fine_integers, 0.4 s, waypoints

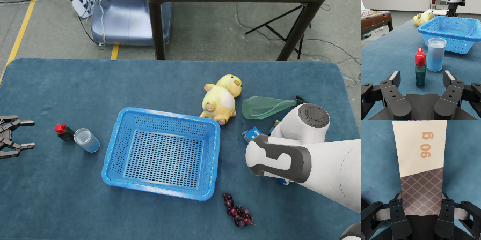R 487 -314 18, 0 0 -100, -61 79 0, 49. L 493 478 109, 30 -88 -37, -95 -32 1, 70. Camera 238 -27 858, 40 3 -92, 5 -100 -1
48667,-31397,1789,10115,-29717,59,4899,49293,47757,10938,17654,-12598,11872,7017

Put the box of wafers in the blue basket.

48606,-31384,13830,10115,-29717,59,4901,49296,47759,10934,17654,-12599,11872,7054
